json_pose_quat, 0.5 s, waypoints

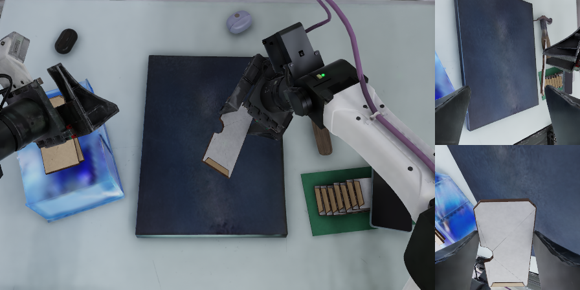R 361 -32 152, 34 41 -84, -35 -78 -52, 62. L 309 206 262, 74 -45 -51, -6 -79 61, 85. Camera -4 2 880, 39 1 -92, 2 -100 0
{"right": {"position": [0.361, -0.032, 0.152], "rotation": [0.251, -0.934, 0.221, -0.125], "gripper": 0.062}, "left": {"position": [0.309, 0.206, 0.262], "rotation": [0.308, 0.861, 0.106, 0.389], "gripper": 0.085}}

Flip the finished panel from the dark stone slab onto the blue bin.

{"right": {"position": [0.381, -0.011, 0.192], "rotation": [0.489, -0.851, 0.160, -0.108], "gripper": 0.050}, "left": {"position": [0.320, 0.126, 0.242], "rotation": [0.512, 0.807, 0.123, 0.266]}}
